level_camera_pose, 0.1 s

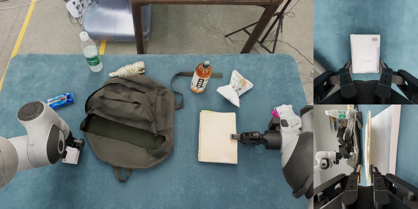R 315 822 198, -95 29 14, 28 96 -5, 20. L -347 852 168, -1 99 -11, -99 0 10, 52. Camera 876, 0 92 39, 100 0 0
R579705299405529514528596495020 L413713292499599489401500510052

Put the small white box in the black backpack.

R579707300405529514529596495020 L413713291499599490400500510012
